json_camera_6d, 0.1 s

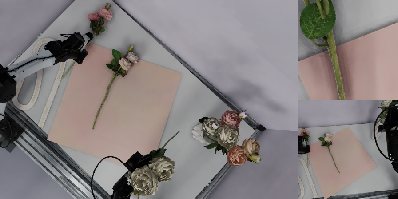R 27 158 819, 63 -70 -34, -73 -68 8, 3. L -323 -230 1350, 21 -16 96, 76 64 -6, 5. Camera 1350, 0 -8 -100
{"right": {"position": [0.027, 0.158, 0.819], "rotation": [0.282, -0.196, 0.939, -0.727, -0.682, 0.076], "gripper": 0.003}, "left": {"position": [-0.323, -0.230, 1.350], "rotation": [0.609, -0.750, -0.258, 0.765, 0.642, -0.059], "gripper": 0.005}}

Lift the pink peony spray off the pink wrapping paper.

{"right": {"position": [0.060, 0.200, 0.815], "rotation": [0.320, -0.274, 0.907, -0.624, -0.781, -0.016], "gripper": 0.000}, "left": {"position": [-0.322, -0.217, 1.308], "rotation": [0.620, -0.731, -0.286, 0.745, 0.662, -0.079], "gripper": 0.000}}
